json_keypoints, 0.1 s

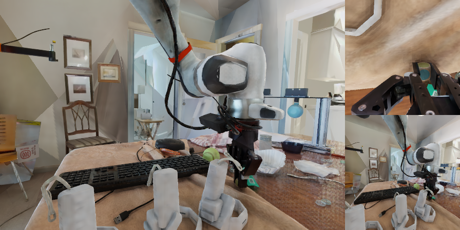R 633 -155 32, 1 -1 -100, 53 85 0, 20. Camera 186 -389 246, 65 75 -9, 76 -65 2
{"arm": {"points": [631.6, -154.7, 152.4, 622.5, -172.6, 32.4, 644.0, -138.4, 32.5]}}

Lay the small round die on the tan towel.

{"arm": {"points": [626.6, -154.1, 198.9, 621.2, -163.0, 78.9, 631.8, -146.0, 78.8]}}
